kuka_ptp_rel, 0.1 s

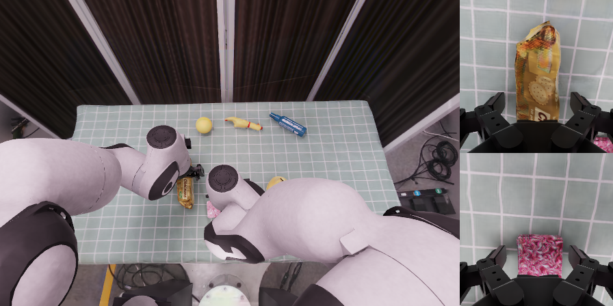R joints 19 20 15 -144 -19 163 86, 362 27 13, 0 0 -100, -98 -18 0, 80. L joints 13 16 -20 -146 17 160 -77, 441 180 32, -1 0 -100, 19 -98 0, 85. Camera 189 -4 894, 39 4 -92, 9 -100 0

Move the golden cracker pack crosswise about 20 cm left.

R: PTP_REL {A1 0.04, A2 0.09, A3 -0.06, A4 0.03, A5 -0.08, A6 0.06, A7 0.05}
R: GRIP(80.0)
